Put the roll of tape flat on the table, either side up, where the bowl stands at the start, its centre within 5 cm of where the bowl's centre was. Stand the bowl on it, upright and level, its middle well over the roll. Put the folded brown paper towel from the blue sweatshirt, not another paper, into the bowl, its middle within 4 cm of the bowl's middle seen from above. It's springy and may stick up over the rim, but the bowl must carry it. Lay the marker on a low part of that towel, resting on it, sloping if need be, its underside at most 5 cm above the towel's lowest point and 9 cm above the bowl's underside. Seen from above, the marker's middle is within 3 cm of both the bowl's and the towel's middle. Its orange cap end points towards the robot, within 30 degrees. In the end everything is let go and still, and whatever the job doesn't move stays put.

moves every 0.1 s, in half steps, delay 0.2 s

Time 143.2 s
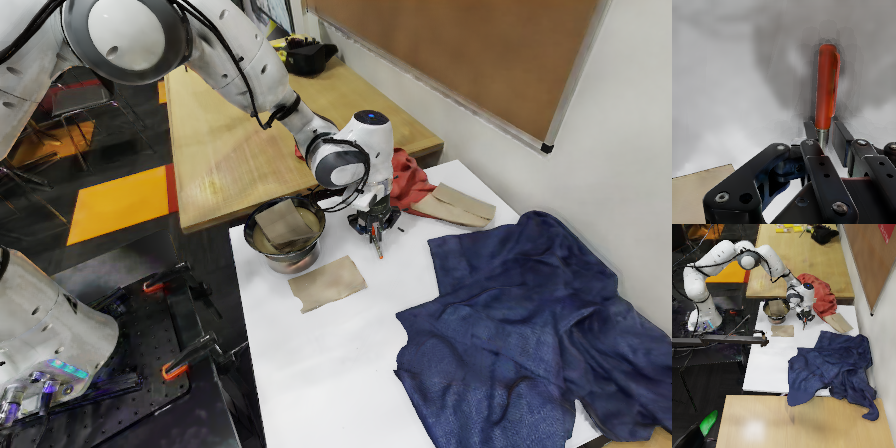C545 R513676399500600500598500518016e432532364

R501504503500500500488
R500498500499500502488
R500492500
R500488500
R501484498
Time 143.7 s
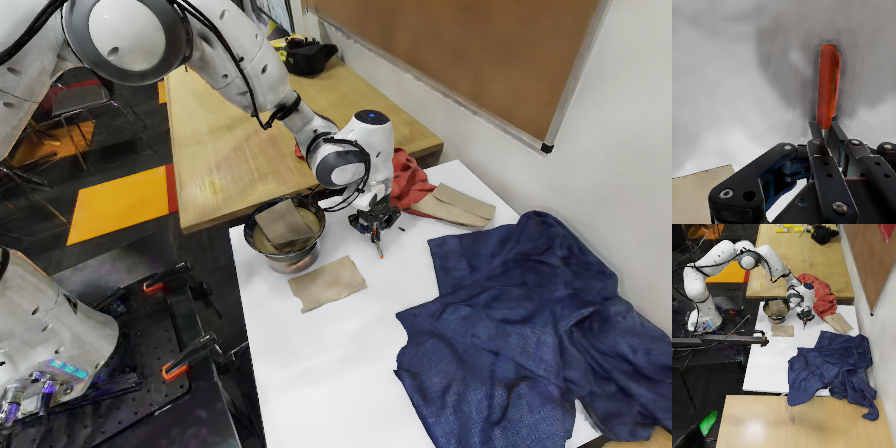C545 R513675399500600500598500518012e432532364

R499482497
R499484497
R498484499
R499484497
R499484497
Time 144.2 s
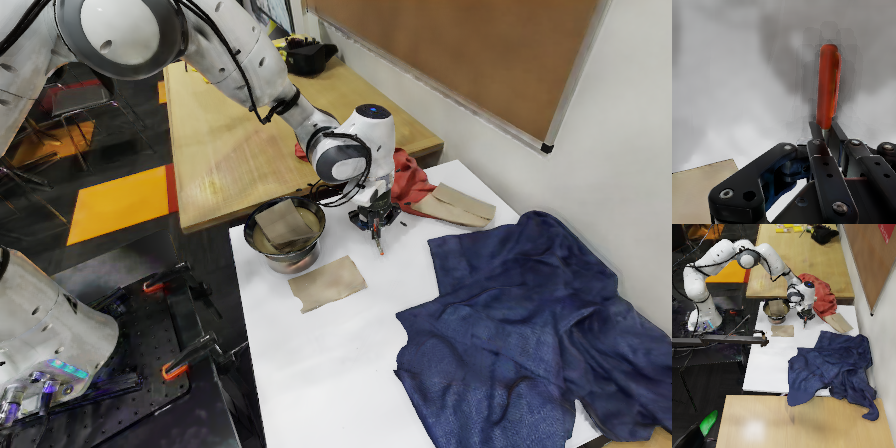C545 R513672399499600500598501518012e432530363

R499490497
R497496497
R497498497
R502498496
R501496498
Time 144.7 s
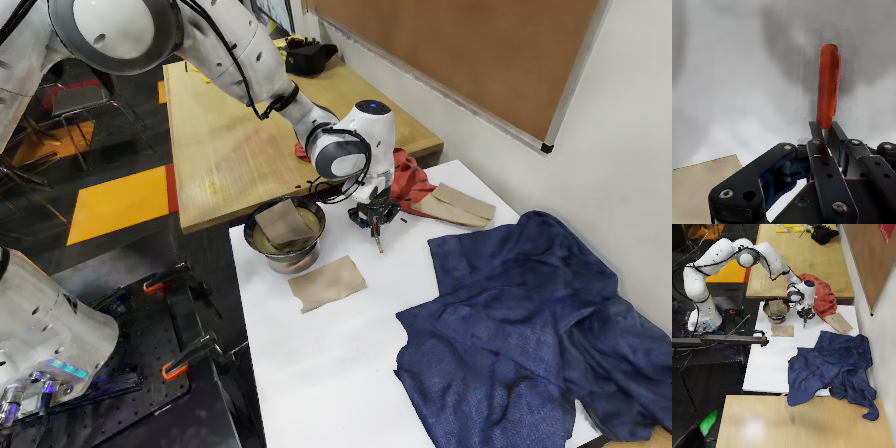C545 R513671399499600500598501518012e431529363

R501496498
hold
hold
hold
hold
